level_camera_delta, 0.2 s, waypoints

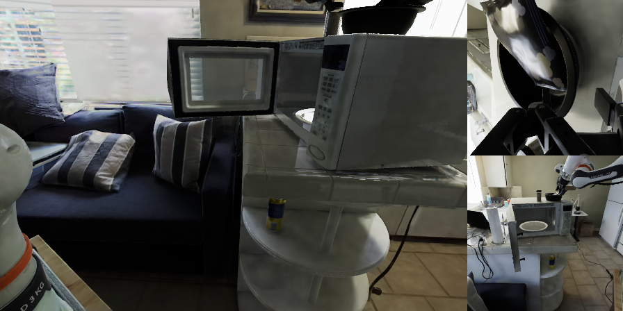R 236 -112 621, 71 68 17, -67 73 -14, 50. Camera 863, 1 43 90, 100 -3 0

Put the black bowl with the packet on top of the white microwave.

R454443483501501500537
